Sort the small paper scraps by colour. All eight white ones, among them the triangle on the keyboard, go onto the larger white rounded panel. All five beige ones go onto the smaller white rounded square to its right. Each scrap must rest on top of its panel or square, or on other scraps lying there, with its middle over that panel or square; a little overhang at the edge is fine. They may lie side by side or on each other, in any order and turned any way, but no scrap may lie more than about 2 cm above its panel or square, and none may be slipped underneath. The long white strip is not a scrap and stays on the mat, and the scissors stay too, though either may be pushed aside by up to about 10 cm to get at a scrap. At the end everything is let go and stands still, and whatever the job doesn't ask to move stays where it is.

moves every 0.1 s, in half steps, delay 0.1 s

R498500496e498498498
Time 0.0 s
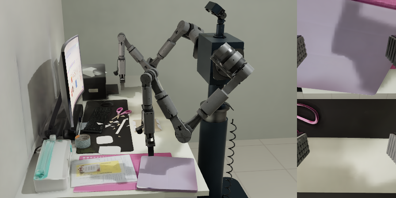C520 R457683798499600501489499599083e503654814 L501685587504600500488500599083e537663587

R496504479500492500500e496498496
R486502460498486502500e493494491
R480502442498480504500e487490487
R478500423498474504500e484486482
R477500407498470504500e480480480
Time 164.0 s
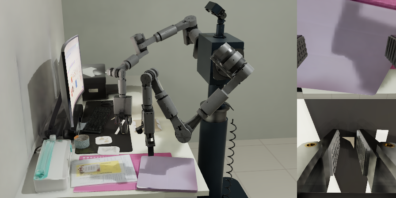C520 R466710690500600499401500513020e491609756 L501685587504600500488500599082e537663587

R500506502500498500500
R500504502
R500506500
R500506500
R500506500
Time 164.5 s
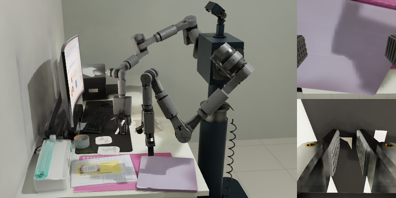C520 R465710690500600499401500512020e492609756 L501685587504600500488500599082e537663587

R500506500
R502506500
R500504500
R500500500
hold
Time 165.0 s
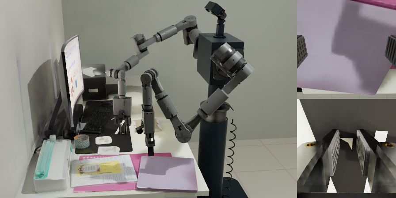C520 R465711690500600499401500513020e492609756 L501685587504600500488500599082e537663587

R500500500
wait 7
R500502500500500500494
R500500500500500500494
R500500500500500500495
hold
hold
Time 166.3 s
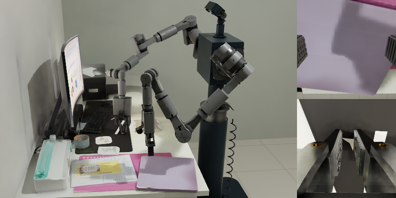C520 R465711690499600499401500512014e491609756 L501685587504600500488500599082e537663587

hold
R500452500
R500404500
R494432497
R494480501
hold
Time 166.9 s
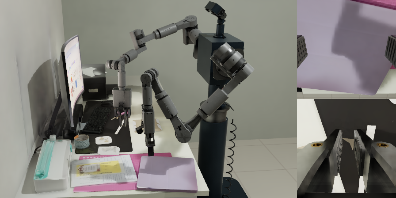C520 R465699690499600499401500512014e489604758 L501685587504600500488500599082e537663587

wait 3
R491504487496500502500e502506498
R468512460487498509500e507520495
R440520438480496518500e513536491
R427526430478494522500e517546488
R428528438478494520500e519546488
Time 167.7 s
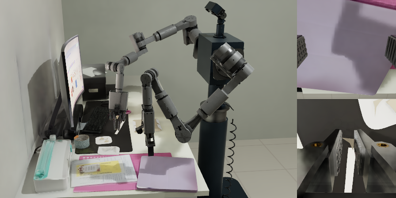C520 R453702678487598486401488510014e491609757 L501685587504600500488500599082e537663587

R440524456484498516500e517540492
R464516476491500511500e513526493
R491508489e504510498
hold
hold
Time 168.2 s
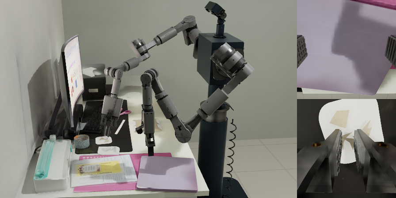C520 R444706672479595478402481510014e494615756 L501685587504600500488500599082e537663587

hold
hold
R500498500500500500538
R500498500500500500538
R500470502500500500528
R500440500500500500509
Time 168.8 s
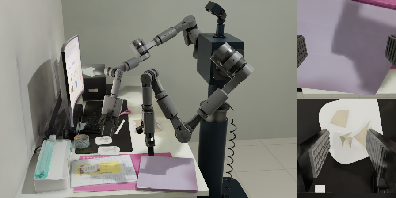C520 R445704672480595478402481509051e493614756 L501685587504600500488500599082e537663587

R496428498
R496428502
R498458500
R498488500
hold
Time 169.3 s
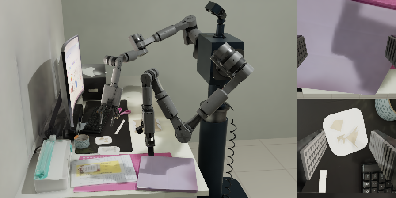C520 R444690671479595477402480509051e490609759 L501685587504600500488500599082e537663587

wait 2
R495496508e495498506
R483482526498506500500e483492528
R472470555496512498500e468486561
R469462587498514496500e457478590
R476462618500516496500e454470616
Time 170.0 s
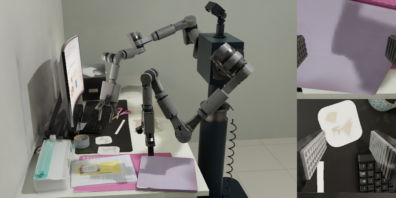C520 R441685682480595477403483517051e485606771 L501685587504600500488500599082e537663587

R495468644503518492500e456464636
R519480669509518489500e467458645
R541488685514518485500e479452647
R565494690516518482500e493450642
R576498683518518482500e505452629
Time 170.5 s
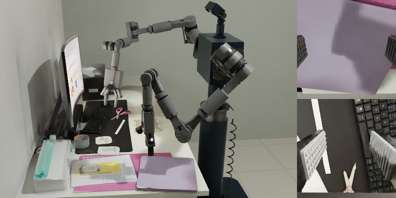C520 R450680725489599488405494532051e478596803 L501685587504600500488500599082e537663587

R578500661518516484500e511458608
R567498626516512486500e514468580
R540498577509508491500e509480547
R515500528e504492519
R503500506
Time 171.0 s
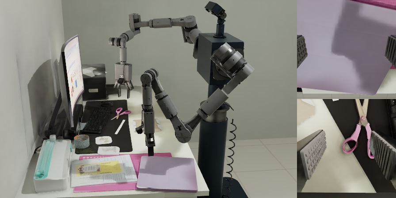C520 R463681753499600500409499541051e479588823 L501685587504600500488500599082e537663587

hold
hold
hold
hold
hold
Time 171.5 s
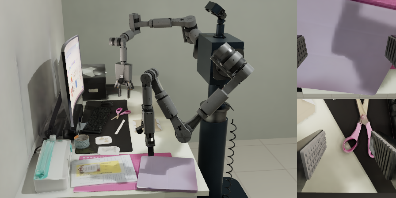C520 R463681753499600500409499541051e479588823 L501685587504600500488500599082e537663587

hold
hold
hold
hold
hold
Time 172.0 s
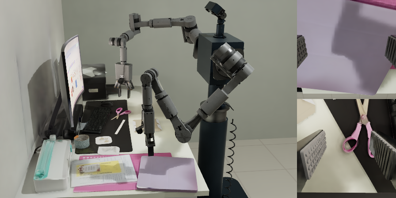C520 R463681753499600500409499541051e479588823 L501685587504600500488500599082e537663587

hold
hold
hold
hold
hold
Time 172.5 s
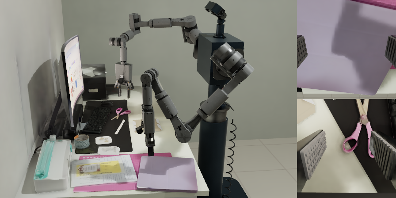C520 R463681753499600500409499541051e479588823 L501685587504600500488500599082e537663587

done
